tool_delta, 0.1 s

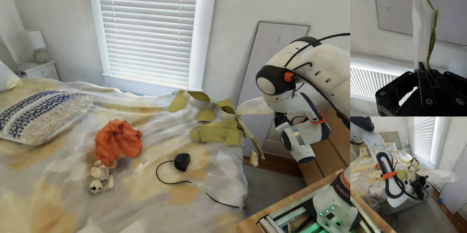R 611 553 914, 0 -14 99, 12 98 14, 6. Camera 712, 2 56 83, 100 -4 0

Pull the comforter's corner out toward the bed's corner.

R502495508502501503494
